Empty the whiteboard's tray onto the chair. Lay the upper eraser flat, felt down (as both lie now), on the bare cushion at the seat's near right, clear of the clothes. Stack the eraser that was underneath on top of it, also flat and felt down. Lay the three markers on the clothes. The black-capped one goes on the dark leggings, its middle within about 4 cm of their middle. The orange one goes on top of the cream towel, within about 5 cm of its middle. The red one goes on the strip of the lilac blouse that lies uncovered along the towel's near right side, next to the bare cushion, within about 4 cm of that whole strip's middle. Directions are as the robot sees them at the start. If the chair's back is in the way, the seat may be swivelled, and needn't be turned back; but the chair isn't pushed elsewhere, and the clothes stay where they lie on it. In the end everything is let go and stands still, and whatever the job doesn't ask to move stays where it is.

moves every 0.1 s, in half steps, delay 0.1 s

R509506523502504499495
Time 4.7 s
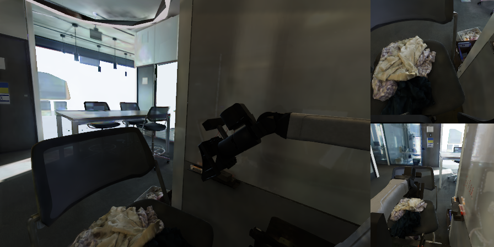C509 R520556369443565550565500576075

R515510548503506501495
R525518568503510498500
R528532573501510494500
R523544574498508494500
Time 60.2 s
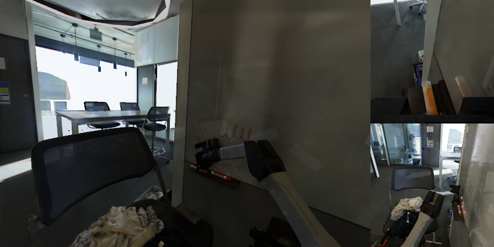C509 R523599471453549574580488559017

R499502498500500500487
R499502498500500500487
R499502498500500500487
R498492494
R497480492
R494462485
R493446476
R495426467
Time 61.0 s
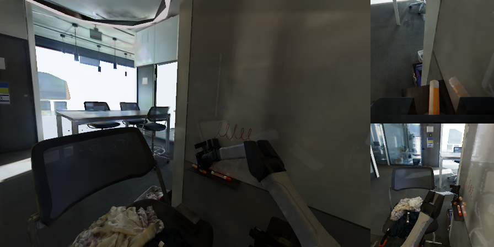C509 R524599471454549574580487558014

R492408460
R490408468
R488410479508498504490
R490418485509498506490
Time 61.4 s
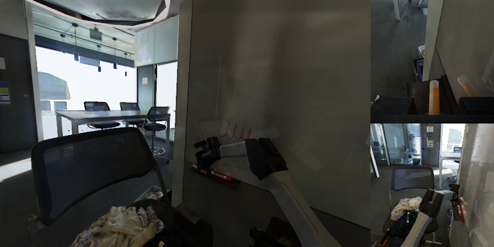C509 R524597468455553572580487559014

R494428487508498504490
R494428487508498504490
R492428488508498504490
R492430491509498506490
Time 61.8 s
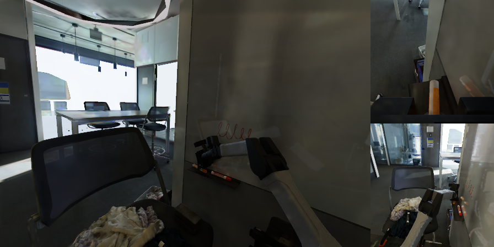C509 R524595467456553572580487559014

R491442494509498506490
R495466496
R499492498
R500512500
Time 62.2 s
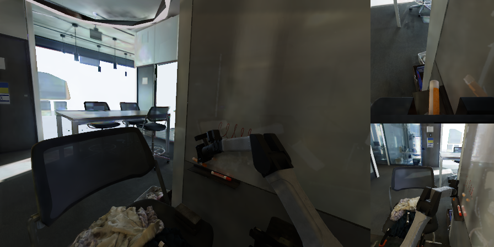C509 R523585466454548574580486558014

R500516500
R499512503
R499510503
R499510503
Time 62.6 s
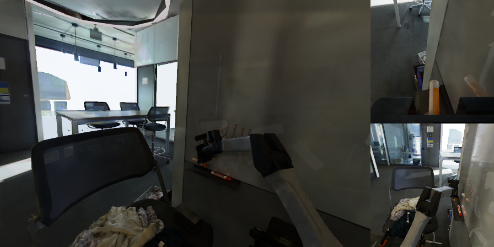C509 R523586466454549574580487558014

R500510500
R500510500
R500510500
R500512500
R479512480497494499490
R461512461496488501490
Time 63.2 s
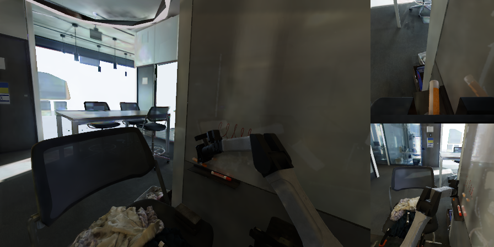C509 R523586466454548574580487558014

R443506442494484499490
R429484435498482501490
R427456436503480505490
R431438441507482507490
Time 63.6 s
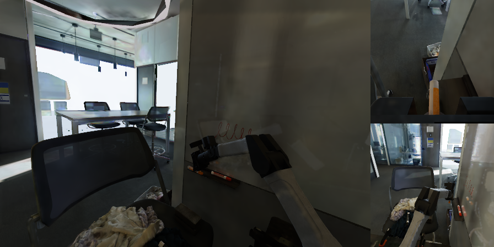C509 R515596457450555567575490565014

R438432445510482508490
R440440444507484507490
R441454441505484507490
R438462441503484505490
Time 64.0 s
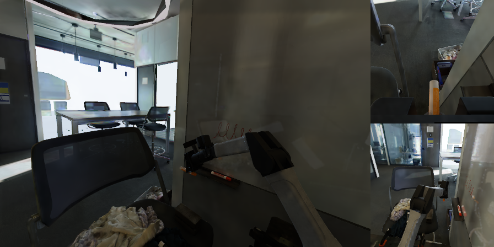C509 R504592447442554562569491572014

R437464439503482505490
R437462439503482505490
R439458440505484507490
R438456441505484507490
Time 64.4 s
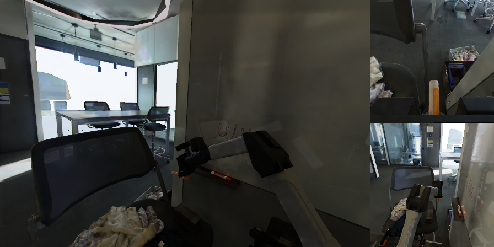C509 R494594437436555554561493579014

R438458441505484507490
R438460441505484507490
R439462440503484508490
R439462440503484508490
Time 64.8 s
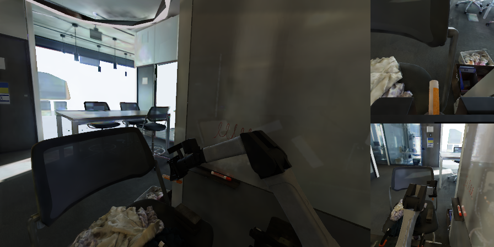C509 R483595427431555548554494584014

R439460440503484508490
R439460440503482508490
R439462440502482506490
R438464441502482506490
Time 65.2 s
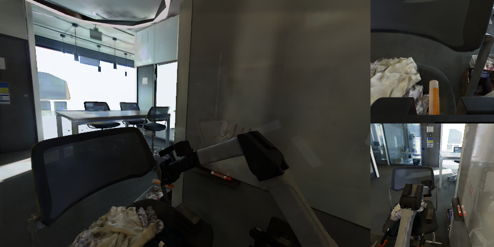C509 R473595417426555540545496589014

R436464442502484506490
R435466443502484506490
R434468446502484506490
R431470448502484506490
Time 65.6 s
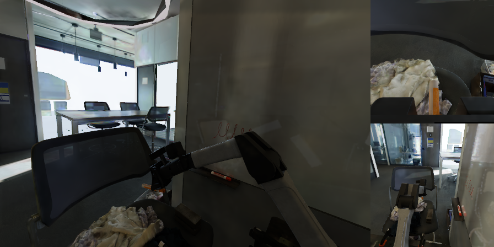C509 R464594406422554532537497593014

R431482448499484506490
R431496448498484504490
R434514446496484501490
R436526445494484499490
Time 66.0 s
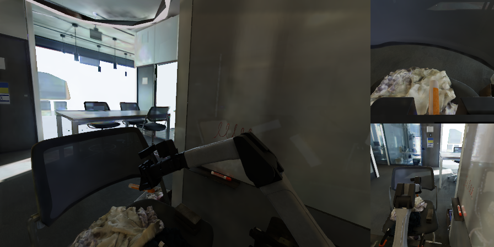C509 R453590397418551525528498596014

R437532446497484499490
R437534446497486499490
R441544453498488501490
R443550459498490501490
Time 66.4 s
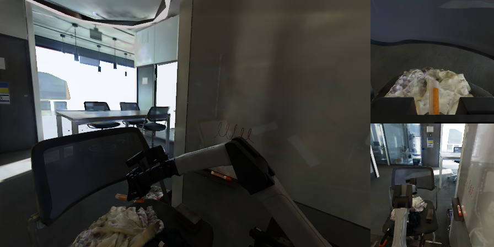C509 R445595387416552517520500598014

R455564470
R464570479
R476552490
R486554493
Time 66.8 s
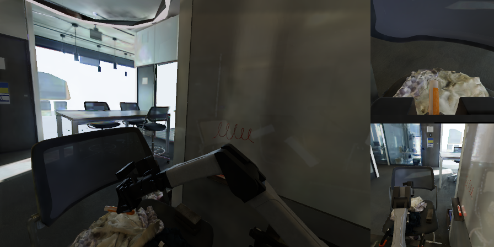C509 R438604381415551513515500599014

R488554496
R491560497
R495564493498504494490
R498564494498504494490
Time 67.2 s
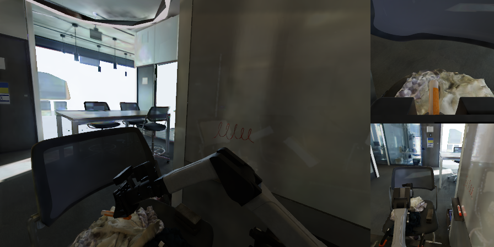C509 R435608380414549513515500599014

R502558496498504494490
R505554497498502494490
R506554498499502491490
R506554498499502491490
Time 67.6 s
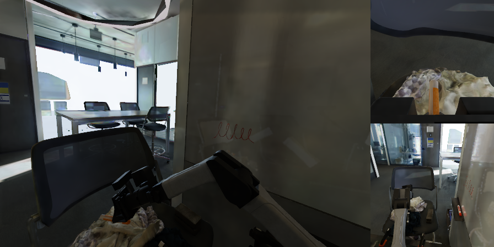C509 R435612380414549513515500599014

R504554499500502493490
R504548499498502494490
R504542499500502493490
R504538499500502493490
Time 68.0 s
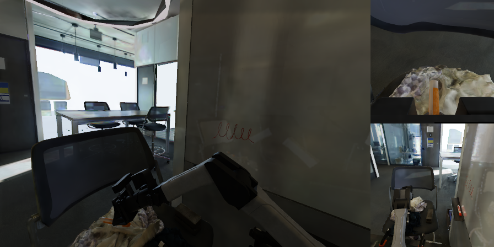C509 R435614380414549513515501599014

R504534499501502494490
R504534499499502496490
R504534499500502493490
R506534498500502493490
